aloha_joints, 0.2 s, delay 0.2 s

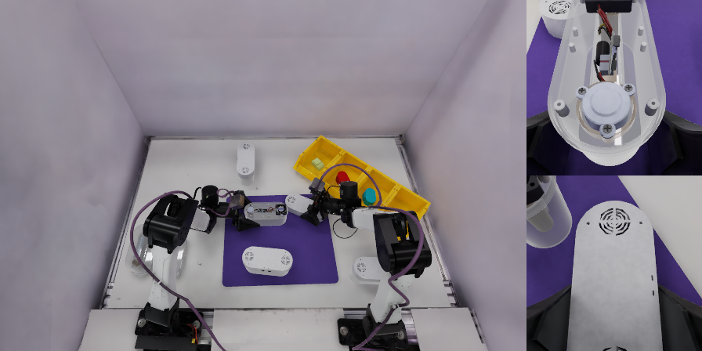R joints 8 114 54 16 -49 -33, 405 -127 27, 36 82 -45, 91 -42 -4, 70. L joints -13 128 52 54 74 19, 364 58 25, 3 -99 -11, -100 -4 4, 61. Camera -83 6 989, 55 3 -84, 4 -100 -1
[-0.232, 2.239, 0.912, 0.943, 1.290, 0.332, 0.65, 0.142, 1.983, 0.948, 0.278, -0.856, -0.581, 0.74]

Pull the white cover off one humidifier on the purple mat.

[-0.232, 2.218, 0.920, 0.900, 1.291, 0.362, 0.92, 0.142, 1.993, 0.940, 0.325, -0.853, -0.571, 0.32]
